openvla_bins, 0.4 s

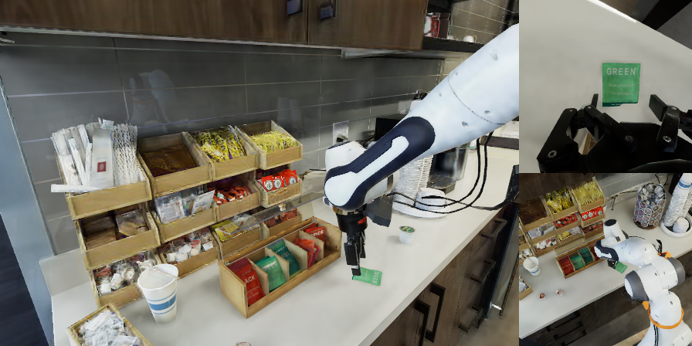R 278 256 763, 22 95 20, -46 28 -84, 82. Camera 524, -4 -95 -32

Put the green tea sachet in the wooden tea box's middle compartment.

128 137 131 129 127 127 218
